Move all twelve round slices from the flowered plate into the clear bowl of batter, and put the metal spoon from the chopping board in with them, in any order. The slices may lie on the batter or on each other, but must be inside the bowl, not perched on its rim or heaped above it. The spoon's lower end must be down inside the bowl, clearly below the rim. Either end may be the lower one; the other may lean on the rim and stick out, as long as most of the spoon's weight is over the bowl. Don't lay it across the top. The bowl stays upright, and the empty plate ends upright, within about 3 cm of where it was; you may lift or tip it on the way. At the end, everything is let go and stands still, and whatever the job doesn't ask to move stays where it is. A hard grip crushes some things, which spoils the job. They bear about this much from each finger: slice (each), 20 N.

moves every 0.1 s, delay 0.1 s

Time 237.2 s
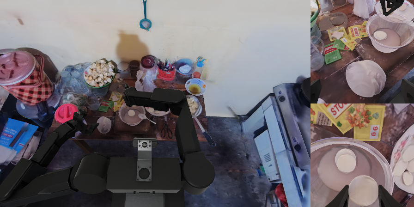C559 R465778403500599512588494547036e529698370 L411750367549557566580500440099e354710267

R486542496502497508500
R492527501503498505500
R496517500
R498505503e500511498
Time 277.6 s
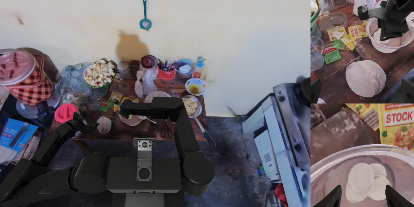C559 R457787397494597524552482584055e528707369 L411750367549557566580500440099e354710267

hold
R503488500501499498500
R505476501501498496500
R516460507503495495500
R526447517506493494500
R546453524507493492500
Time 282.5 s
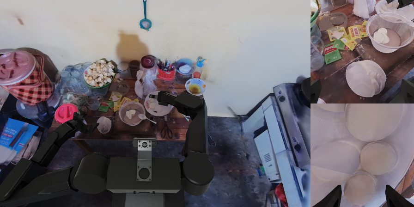C559 R524800433523587544515452586052e555708368 L411750367549557566580500440099e354710267

R501503497499499499495
R501500499500499500495
R500500500500499500495
R501500500500500500495
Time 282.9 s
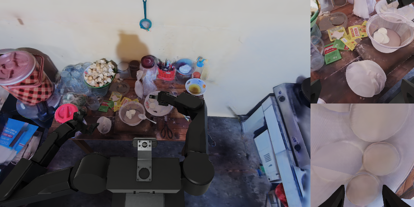C559 R524801433523587544515453587044e555709368 L411750367549557566580500440099e354710267

hold
hold
hold
hold
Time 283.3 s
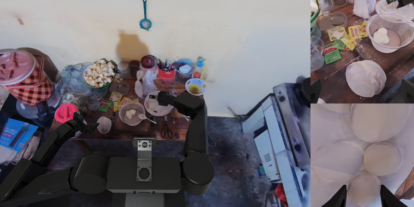C559 R524801433523587544515453587042e555709368 L411750367549557566580500440099e354710267

R501499501500500499495
R501499501500500499495
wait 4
R498496500500499499495
R495492498500499499508
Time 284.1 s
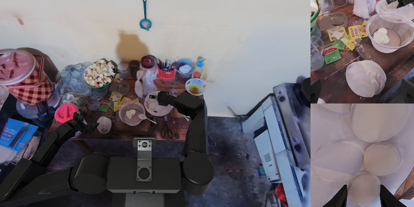C559 R524801433524587543515453587040e555708369 L411750367549557566580500440099e354710267

R490484496
R485477494499498501500
R471462490497494505500
R464451484496492507500
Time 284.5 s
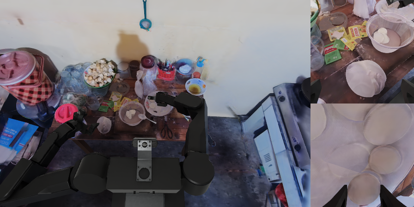C559 R518794428523588541510456589040e556704369 L411750367549557566580500440099e354710267

R455448479496491509500e513473501
R449452475495490509500e507478501
R446461471493490510500
R446462471494490509500
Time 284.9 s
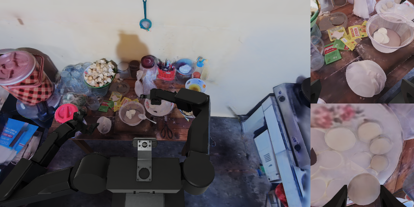C559 R503779418510593534504465594040e557696370 L411750367549557566580500440099e354710267

R442462471496489508500
R435464467496488509500
R433473463494488509500
R436479464494488508500
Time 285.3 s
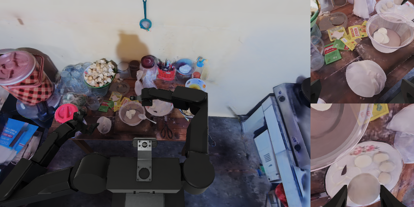C559 R482771406498596527495473596040e551693370 L411750367549557566580500440099e354710267

R439490466495489508500
R441499466495489508500
R452516469494490507500
R462531473493492506500
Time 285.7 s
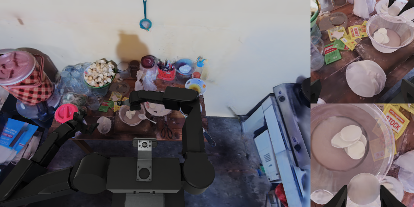C559 R464770396487597521483477596040e542696371 L411750367549557566580500440099e354710267

R478542485493495505500
R487543495495496504500e487533496
R496534501497499501500e492526496
R496523499497501501500
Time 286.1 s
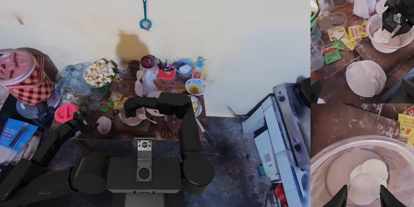C559 R459787391481597513477483596040e537705370 L411750367549557566580500440099e354710267

R494508501
R494502501
R496500501500500501514
R496500500500500501510
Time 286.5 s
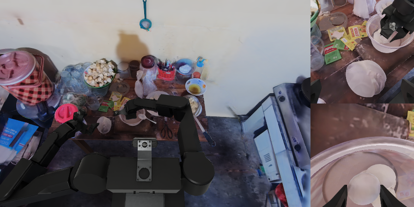C559 R458788391480597513477483596044e536708369 L411750367549557566580500440099e354710267

R496500500500500501505
R496500499
R497500499
R497500499
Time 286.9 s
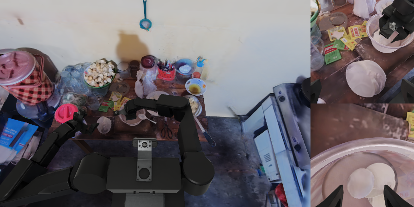C559 R458789391480597513477483596050e536708369 L411750367549557566580500440099e354710267

R497500499
R498500499
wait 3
R501486501502500499500
R502472502504499498500
